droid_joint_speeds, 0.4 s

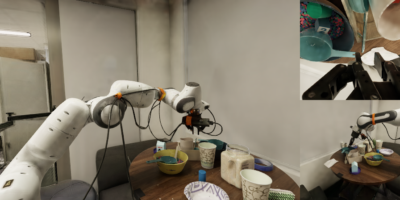R joints 4 38 2 -63 19 124 -42, 828 137 138, 36 32 -88, -66 75 0, 28. Camera 181 -563 406, 43 90 -6, 90 -43 -2

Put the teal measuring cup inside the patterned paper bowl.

[0.10, 0.10, -0.06, 0.02, -0.07, 0.12, 0.22, 0.68]
